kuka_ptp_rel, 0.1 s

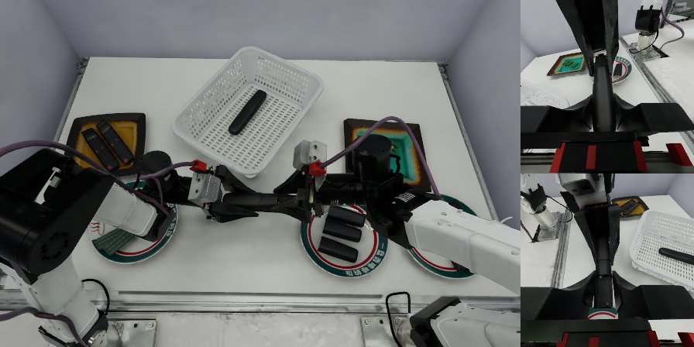R joints 27 79 33 20 -52 -20, 243 -38 147, 13 95 -28, 99 -14 -2, 32. L joints -25 112 32 78 73 11, 249 11 112, -14 -99 -1, -98 14 -15, 35. Camera 1 5 707, 47 -1 -88, -2 -100 1

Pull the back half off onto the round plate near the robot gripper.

R: PTP_REL {A1 0.01, A2 -0.30, A3 0.31, A4 -0.56, A5 0.05, A6 0.01}
R: GRIP(19.8)
L: GRIP(0.0)
